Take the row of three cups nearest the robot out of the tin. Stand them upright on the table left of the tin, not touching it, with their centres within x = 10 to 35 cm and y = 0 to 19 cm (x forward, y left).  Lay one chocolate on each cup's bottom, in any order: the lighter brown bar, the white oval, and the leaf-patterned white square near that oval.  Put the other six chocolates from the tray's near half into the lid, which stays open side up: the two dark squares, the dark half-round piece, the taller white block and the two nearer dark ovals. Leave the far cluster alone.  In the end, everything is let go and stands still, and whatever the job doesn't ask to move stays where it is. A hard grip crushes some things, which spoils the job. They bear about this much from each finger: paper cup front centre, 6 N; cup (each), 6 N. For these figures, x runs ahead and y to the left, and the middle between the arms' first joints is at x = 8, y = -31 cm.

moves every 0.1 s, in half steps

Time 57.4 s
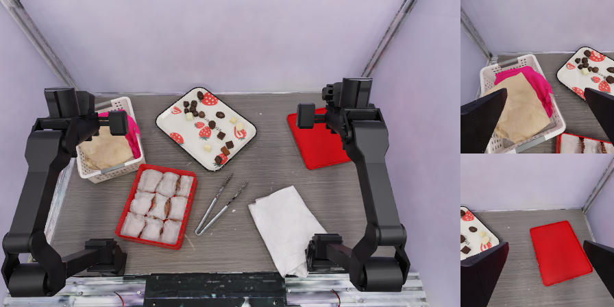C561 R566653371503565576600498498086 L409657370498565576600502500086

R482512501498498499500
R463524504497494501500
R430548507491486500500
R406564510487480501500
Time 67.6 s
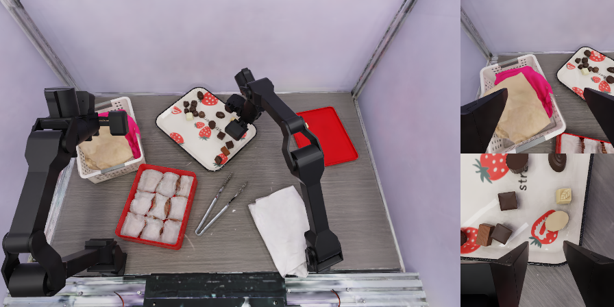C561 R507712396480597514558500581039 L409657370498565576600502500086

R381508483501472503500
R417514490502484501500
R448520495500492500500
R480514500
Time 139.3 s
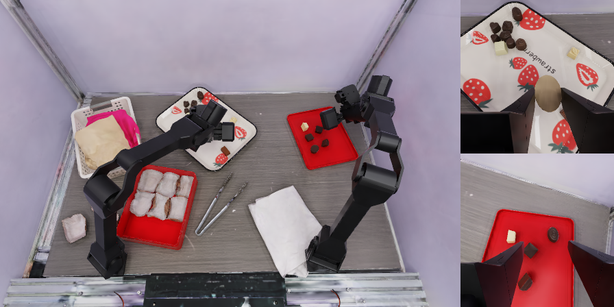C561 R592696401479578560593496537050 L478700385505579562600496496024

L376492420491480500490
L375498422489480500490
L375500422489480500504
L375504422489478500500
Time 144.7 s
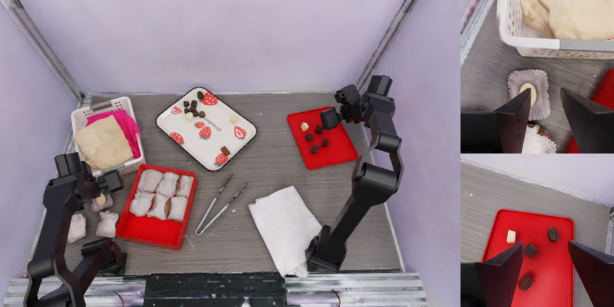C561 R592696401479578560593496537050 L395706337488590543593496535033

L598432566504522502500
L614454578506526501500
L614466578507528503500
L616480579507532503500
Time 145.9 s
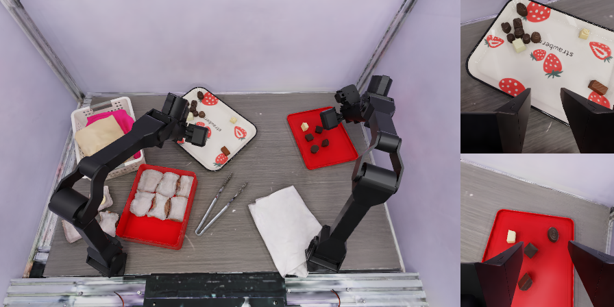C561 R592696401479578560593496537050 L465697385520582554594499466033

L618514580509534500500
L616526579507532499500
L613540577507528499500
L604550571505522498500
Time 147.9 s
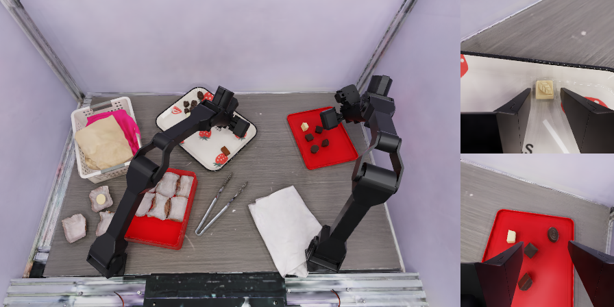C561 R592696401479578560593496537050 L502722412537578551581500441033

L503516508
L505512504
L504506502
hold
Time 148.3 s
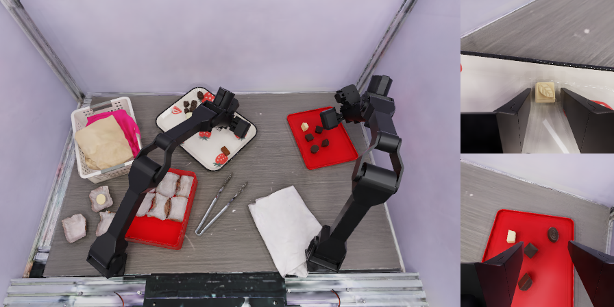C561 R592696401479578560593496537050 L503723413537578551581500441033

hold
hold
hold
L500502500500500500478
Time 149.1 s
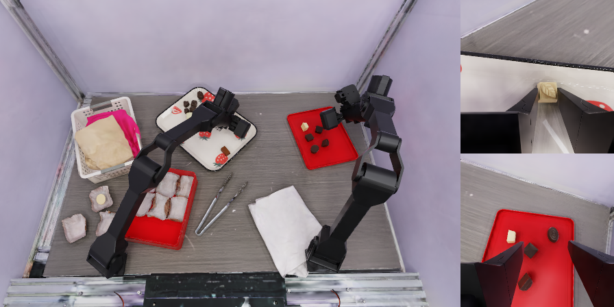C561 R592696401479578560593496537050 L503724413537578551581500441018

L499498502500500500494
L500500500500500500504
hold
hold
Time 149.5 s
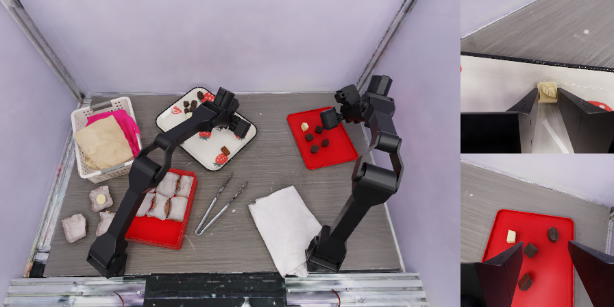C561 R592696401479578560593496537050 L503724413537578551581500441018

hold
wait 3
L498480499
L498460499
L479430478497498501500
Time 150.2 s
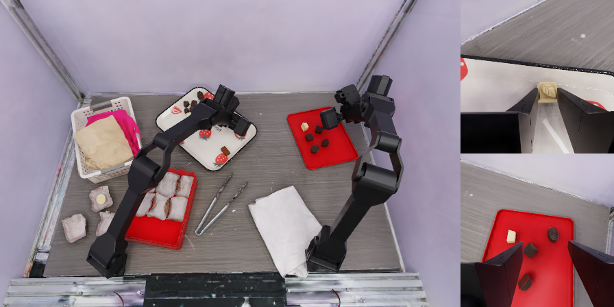C561 R592696401479578560593496537050 L502719412536578551581500441018

L456416455
L428430430494492504500
L413448414491488505500
L406470405491486507500
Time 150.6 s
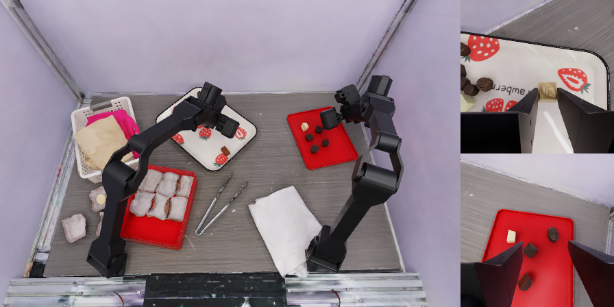C561 R592696401479578560593496537050 L488705398532581549584500446018

L404478404491486507500
L401488402488484508500
L401492402486482507500
L401498402484480506500
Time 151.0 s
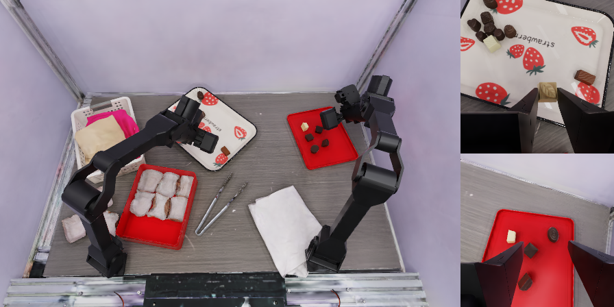C561 R592696401479578560593496537050 L469702379522586545590500456018

L401500402484480506500
L401502402484480506500
L401502401484480506500
L401502401485480504500
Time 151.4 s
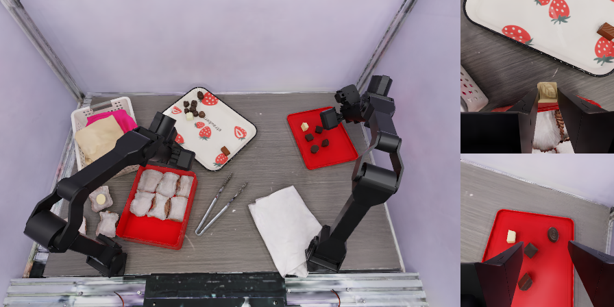C561 R592696401479578560593496537050 L449701359512592538595500469018

L401504402485480504500
L401506402485480504500
L403506401485482504500
L401510401484482502500
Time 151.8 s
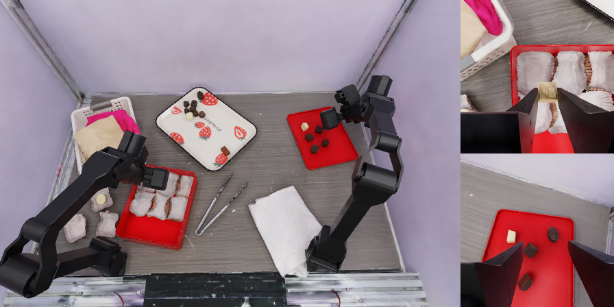C561 R592696401479578560593496537050 L429701339505595530598500483018

L401512401484484502500
L405516402488486502500
L405522402488486502500
L413532410491490500500
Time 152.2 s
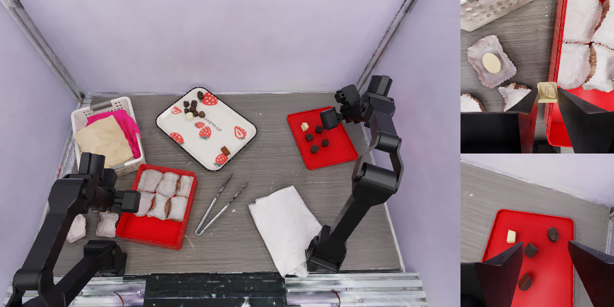C561 R592696401479578560593496537050 L410705319502598521600500493018

L420538417493492501500
L447540446496496500500
L471536472
L491520492
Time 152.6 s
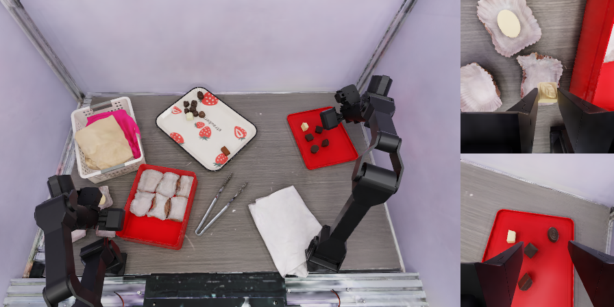C561 R592696401479578560593496537050 L400712309502598518600499495018

L497506497
hold
hold
hold
L498512506504500500500
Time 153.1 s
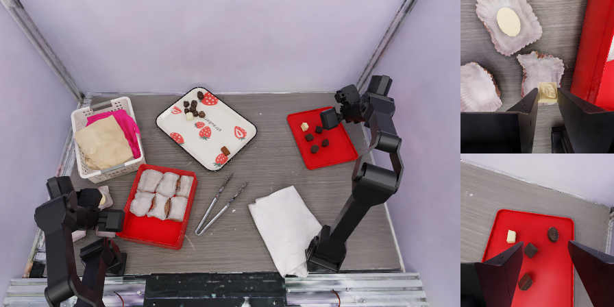C561 R592696401479578560593496537050 L400713309502598519600499495018

L495524511511500500500
L496534509511500500500
L498534506509502500500
L498528504
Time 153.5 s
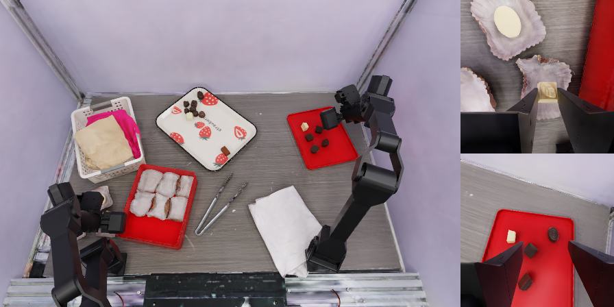C561 R592696401479578560593496537050 L399719311502597525600499495018

L499522502
L501516503
L500514500
L500508500
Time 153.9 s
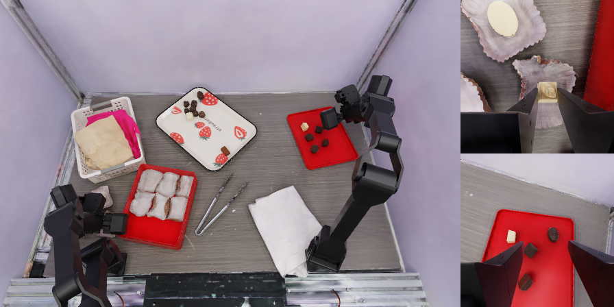C561 R592696401479578560593496537050 L399722311503597526600499495018

hold
hold
hold
hold
L500498500500500500514
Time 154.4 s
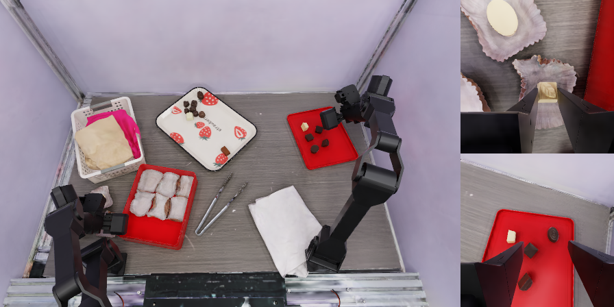C561 R592696401479578560593496537050 L400722311503597525600499495020

L500496500500500500510
L499496502499500502505
L500498500500500500495
hold
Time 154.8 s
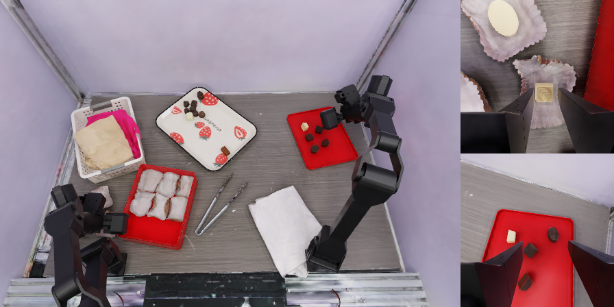C561 R592696401479578560593496537050 L399721311502597525600499495027

hold
hold
hold
hold
L500480500
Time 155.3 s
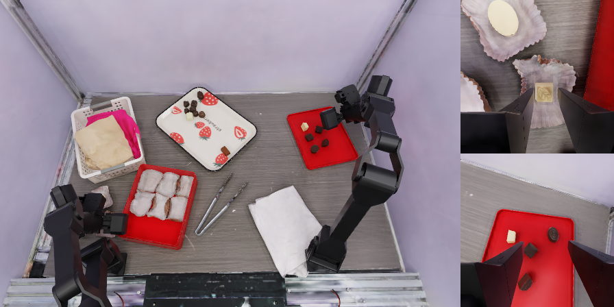C561 R592696401479578560593496537050 L399721311502597525600499495027

L500460500
L523432517502496501500
L546418529502492501500
L581440550503486497500
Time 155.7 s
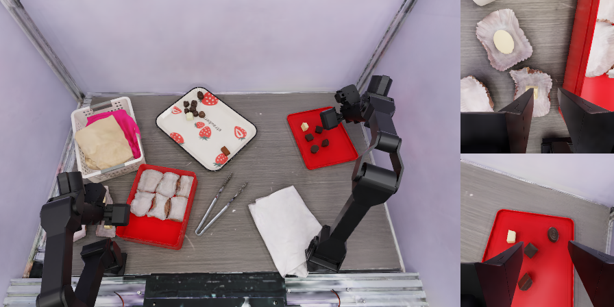C561 R592696401479578560593496537050 L406708315501596527600499497027

L601470563503482497500
L615488572503480497500
L612492573504476495500
L612494573508476497500
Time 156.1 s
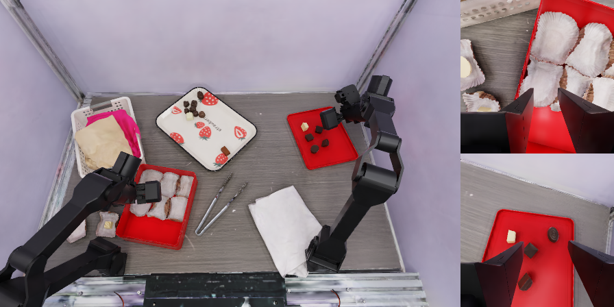C561 R592696401479578560593496537050 L428706329499596529599497512027

L614496574508474497500
L616498574508474497500
L613496575508472497500
L612498575508472497500
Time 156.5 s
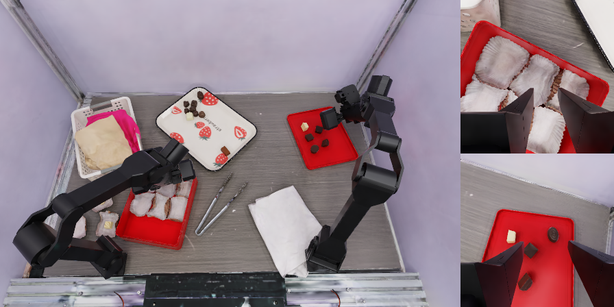C561 R592696401479578560593496537050 L451706344494594534595495530027

L612498573507474499500
L612500573507476499500
L614498574507476499500
L612502573505478498500
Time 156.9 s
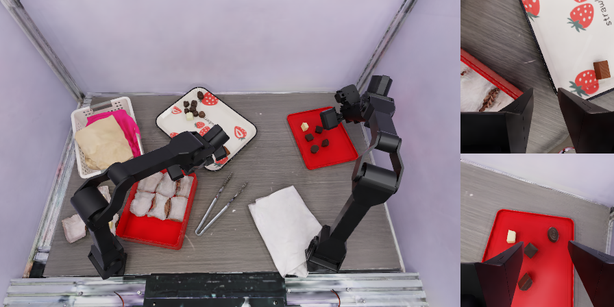C561 R592696401479578560593496537050 L474706359489592537589493545027

L612502573505480498500
L602512571504484500500
L596518566504486500500
L563524547503492499500
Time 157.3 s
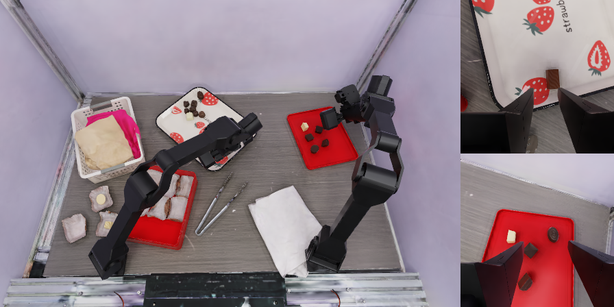C561 R592696401479578560593496537050 L493710372485591539584491554027

L533528530
L510518513
L504506506
hold
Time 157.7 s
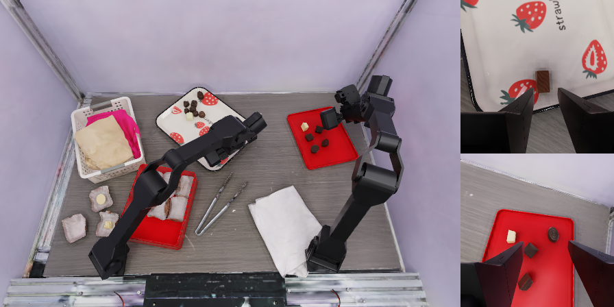C561 R592696401479578560593496537050 L496713375485591539583491555027

hold
hold
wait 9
L500512504500496500508
L498524510500494500508
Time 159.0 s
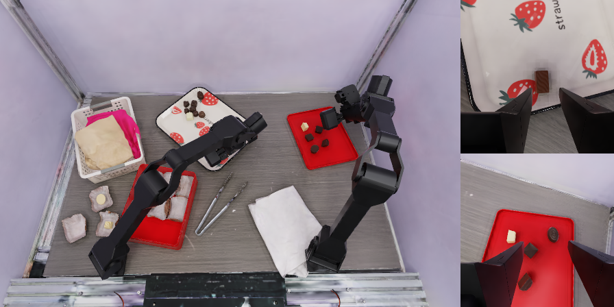C561 R592696401479578560593496537050 L496714376484591538583491555033

L496534514500494500500
L495538511500494500500
L497532507
L495528507
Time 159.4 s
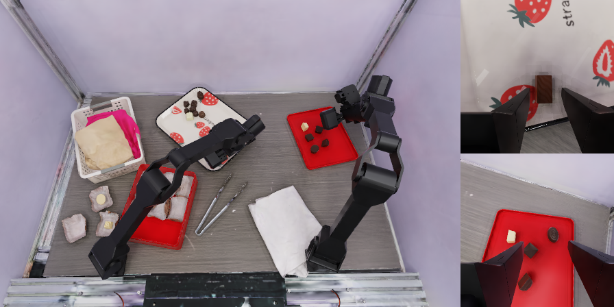C561 R592696401479578560593496537050 L495721378483591538581491558035

L498518506
L498514504
L497508501
L498504499
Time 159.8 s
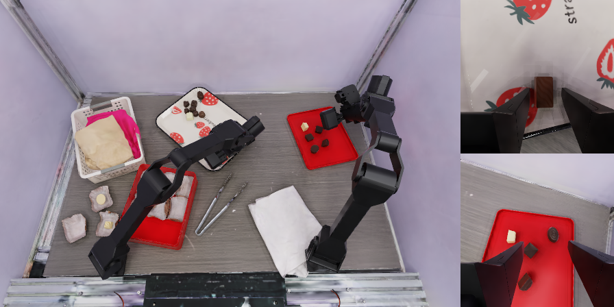C561 R592696401479578560593496537050 L495723378483591538581490558035

L497502501
hold
L498502499502500501475
L498502499502500501475
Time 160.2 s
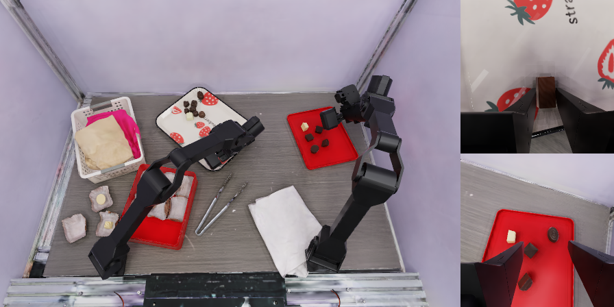C561 R592696401479578560593496537050 L495723378483591538581491558019

L497502501499500502488
L500502500498500499495
L500502500500500500495
L500502500500500500495
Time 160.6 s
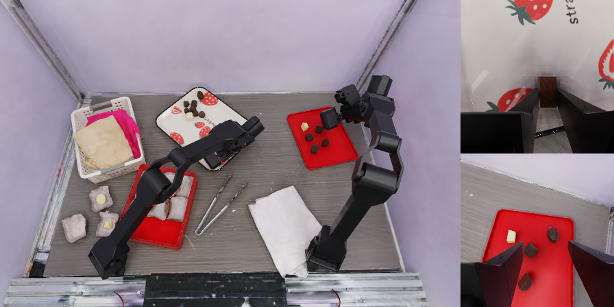C561 R592696401479578560593496537050 L495723378483591538581491558016

L500500500500500500504
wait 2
L500478500
L498456499
L468430479
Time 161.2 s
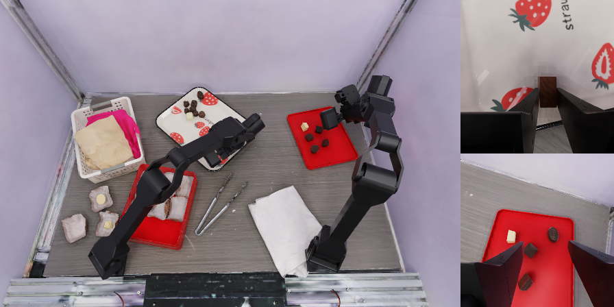C561 R592696401479578560593496537050 L494718377483591538581491558016

L434420461500502500500
L403440443500504500500
L385462433498506499500
L378482425498506499500
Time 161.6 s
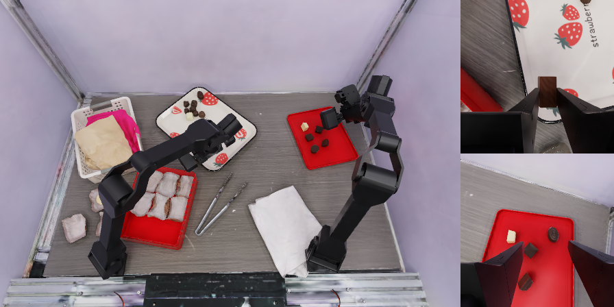C561 R592696401479578560593496537050 L474706366484591538582491556016

L378486425498506499500
L378492425498506499500
L376498424498506499500
L376500424498508499500
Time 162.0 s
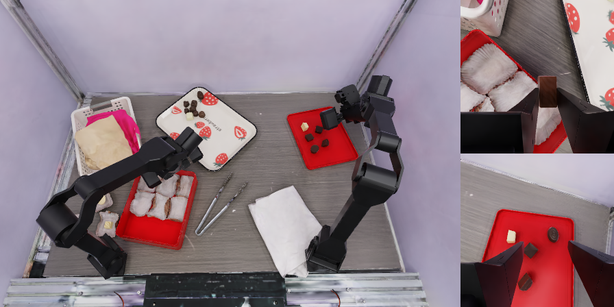C561 R592696401479578560593496537050 L449704351486592537584491553016

L375502426498508499500
L375502426498508499500
L376504424498508499500
L378504425498508499500
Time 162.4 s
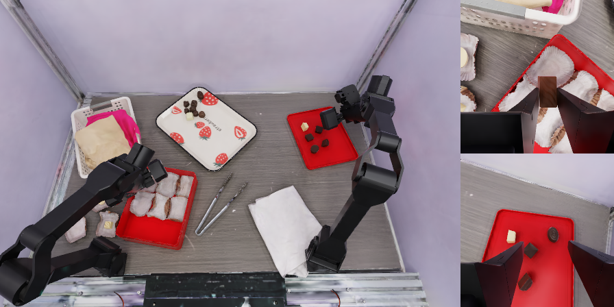C561 R592696401479578560593496537050 L424703336489592537587491548016

L377502427498508499500
L375504426498508499500
L376506424500506500500
L384508430500506500500
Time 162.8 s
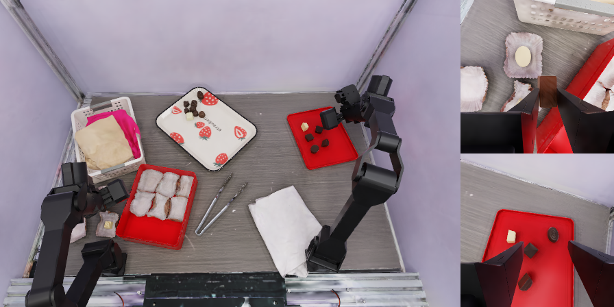C561 R592696401479578560593496537050 L399704321492593535589491545016

L428504456
L429506458500506500500
L448504469
L431514459
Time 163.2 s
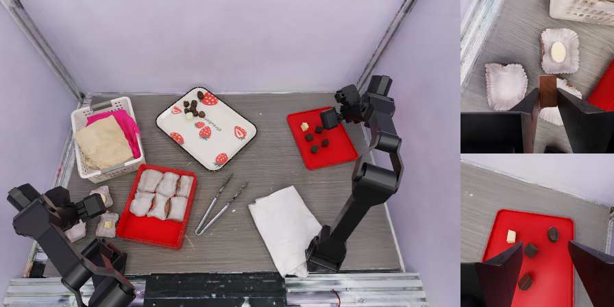C561 R592696401479578560593496537050 L386705312494593536590490543016

L411526448500502500500
L423534456
L460536476
L486522492
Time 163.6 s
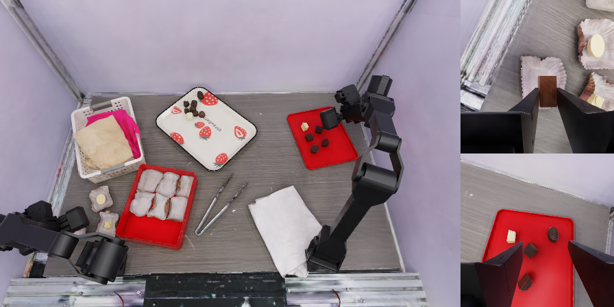C561 R592696401479578560593496537050 L374712305495593536590489542016

L496506498
hold
hold
hold
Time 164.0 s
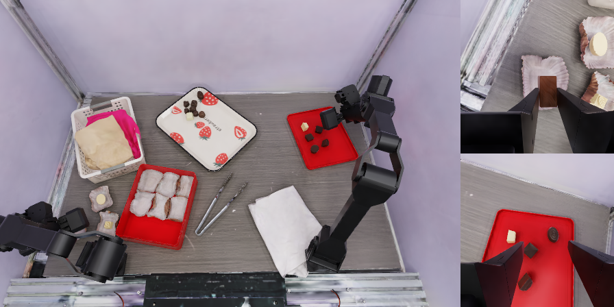C561 R592696401479578560593496537050 L374712305495593536590489541016

hold
L498512504
L495526507
L497536507498498499500
L499536506
